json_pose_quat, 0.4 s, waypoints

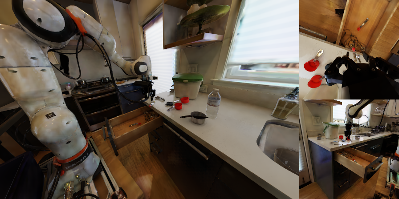R 549 11 79, 0 0 -100, -9 100 1, 61. Camera 73 -478 380, 64 65 -41, 68 -73 -9
{"arm": {"position": [0.549, 0.011, 0.079], "rotation": [0.002, 0.044, -0.999, -0.003], "gripper": 0.061}}

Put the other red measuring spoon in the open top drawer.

{"arm": {"position": [0.549, 0.011, 0.010], "rotation": [0.002, 0.010, -1.000, 0.002], "gripper": 0.031}}
